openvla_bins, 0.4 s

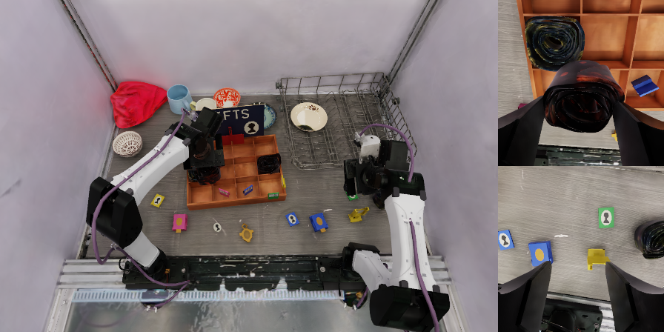R 323 54 866, -9 -8 99, 98 -17 7, 58. L -139 -3 951, -3 11 99, 99 -11 4, 69. Camera 978, -2 -50 -87

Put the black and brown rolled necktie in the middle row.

128 128 128 128 128 128 175 150 111 148 128 128 128 194
